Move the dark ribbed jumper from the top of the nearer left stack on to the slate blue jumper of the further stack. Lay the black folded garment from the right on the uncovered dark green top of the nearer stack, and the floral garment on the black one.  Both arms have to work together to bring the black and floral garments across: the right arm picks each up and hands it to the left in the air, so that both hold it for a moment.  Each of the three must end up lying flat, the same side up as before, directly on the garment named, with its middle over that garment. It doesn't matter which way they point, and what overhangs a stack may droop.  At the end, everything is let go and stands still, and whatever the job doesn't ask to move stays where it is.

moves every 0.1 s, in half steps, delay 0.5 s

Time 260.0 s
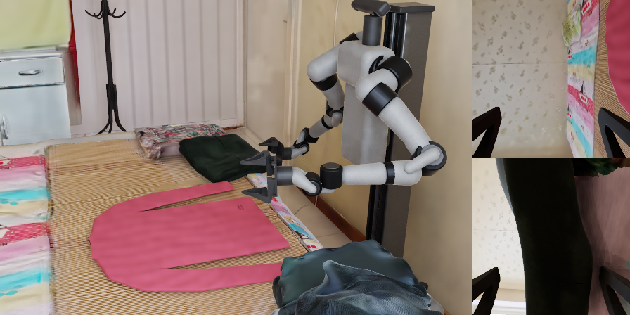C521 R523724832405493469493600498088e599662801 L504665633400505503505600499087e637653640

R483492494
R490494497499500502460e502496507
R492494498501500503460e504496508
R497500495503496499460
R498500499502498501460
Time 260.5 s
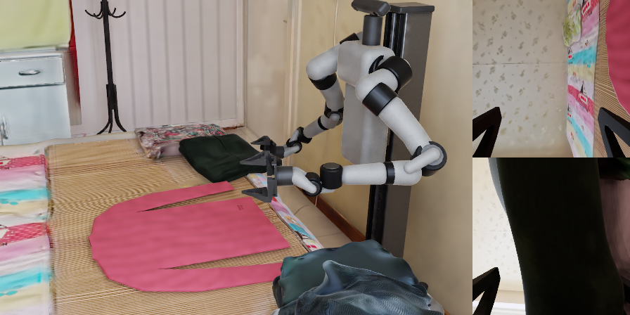C521 R515722830405493469493600498088e598663800 L504665633400505503505600499087e637653640

R497498501502498501460
R496500499502498501460
R498500499502498501460
R498492499
R500486500
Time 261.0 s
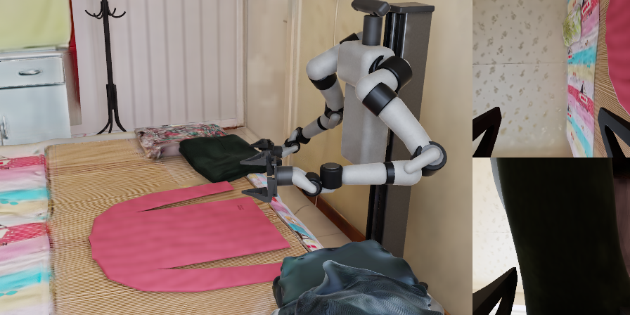C521 R513721829405491469492600497057e598663800 L504665633400505503505600499087e637653640

R500466500
R501448503500502500490
R496426499
R492418493
R481408481497500503490
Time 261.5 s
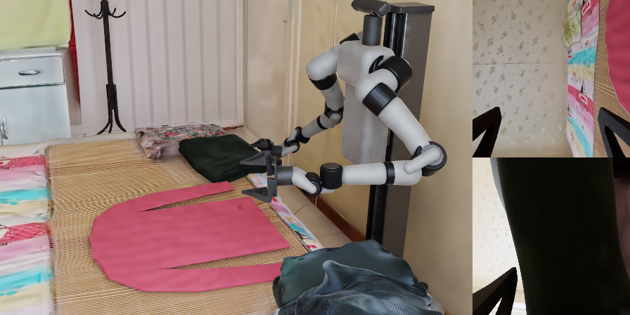C521 R513720829406492468492600498057e599663800 L504665633400505503505600499087e637653640

R475404475497498503490
R466398463
R459392459496496505490e470524444
R452386455498496508490
R450384458498496508490
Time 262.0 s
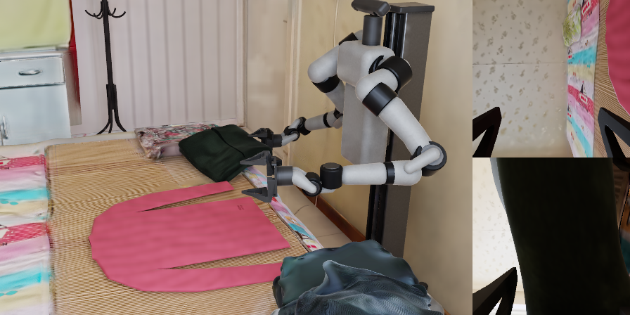C521 R512707828405496468496600501057e607665795 L504665633400505503505600499087e637653640

R457392463497496510490
R463402465499496510490e475506481
R476428477499498508490e497502497
R483450486498500506490
R492478491
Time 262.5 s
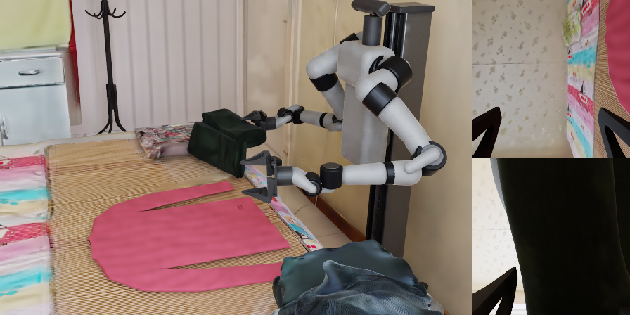C521 R504686820406499466499600500057e605670784 L504665633400505503505600499087e637653640

R497484497
R497484497498498506490
R497484497498498506490
R497484497498500508490
R496486499
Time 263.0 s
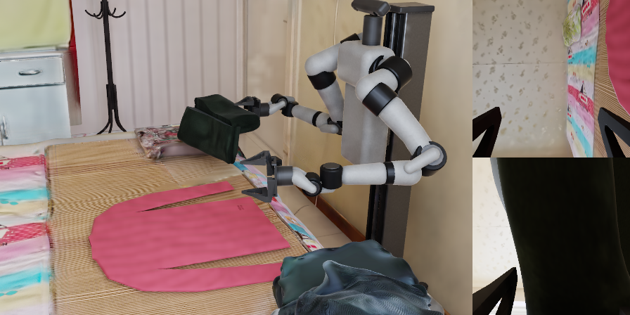C521 R498671814407497464497600499057e600671780 L504665633400505503505600499087e637653640

R496490499
R498492499
hold
hold
hold
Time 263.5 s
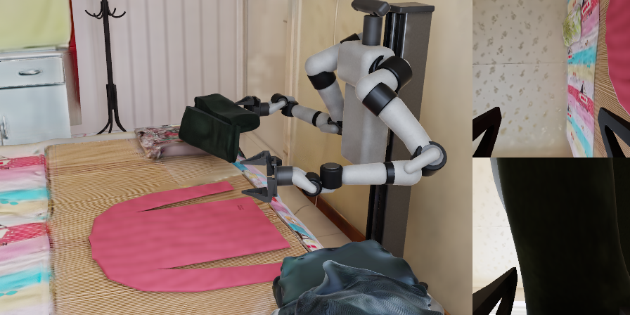C521 R498670814407496464496600499057e600671780 L504665633400505503505600499087e637653640

R496498486500498500490
R492496474501496498490
R483498450501492496490
R476498438501492496490e513504494
R480498447501494498490e518502502
R486500451501494496490
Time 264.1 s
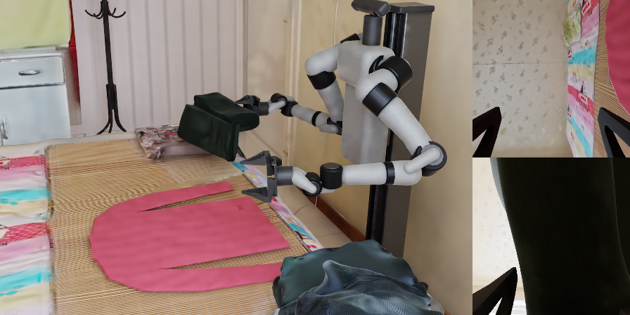C521 R497669813407494464494600499057e600671779 L504665633400505503505600499087e637653640

R483502448502494494490
R477498429502490494490 Le499508510
R484500453501494496490e513498511 Le499510510
R483500461501496496490e518496521
R483502448501494496490
